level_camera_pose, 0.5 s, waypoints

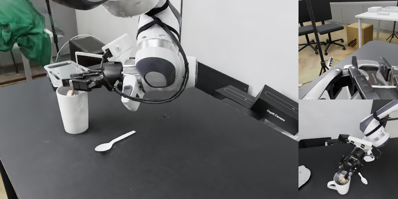R -216 363 792, -96 16 24, 25 9 96, 41. Camera 521, 0 47 88, 100 0 0
R446591448404516524525509596041

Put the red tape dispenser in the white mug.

R446593449404516525526507596001
